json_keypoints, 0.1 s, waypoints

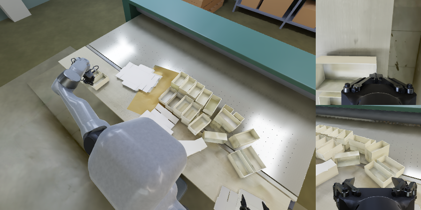R 298 -442 260, 75 33 -57, 39 -92 -1, 89. L 250 868 55, 3 18 -98, -100 -5 -4, 3. Camera 14 -103 1092, 39 34 -86, 67 -75 0
{"right": {"points": [207.5, -481.5, 328.5, 276.5, -391.7, 260.8, 319.5, -492.3, 259.6]}, "left": {"points": [246.7, 846.8, 173.1, 238.8, 867.9, 54.7, 261.4, 868.9, 55.6]}}

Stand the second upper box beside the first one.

{"left": {"points": [248.9, 849.8, 162.7, 234.8, 871.0, 44.0, 270.6, 872.8, 45.5]}}
